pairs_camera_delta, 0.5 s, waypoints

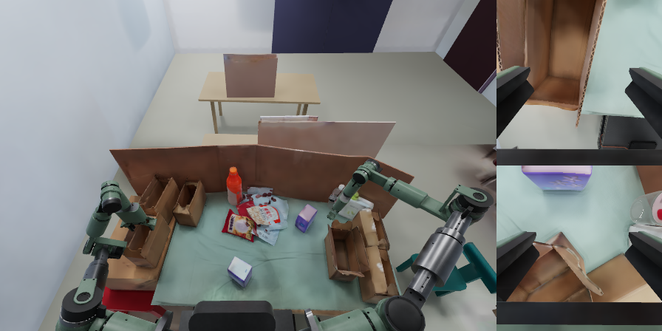R 434 235 1165, -1 57 82, 64 -63 44, 75. L -485 294 1060, 1 66 76, 100 -4 2, 75. Camera 1254, -1 -67 -75

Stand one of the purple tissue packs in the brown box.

R: position x=-41 y=-20 z=+8 rotation rx=-2.1 ry=-21.9 rz=-27.2 grip=+1 | L: position x=+2 y=+1 z=+0
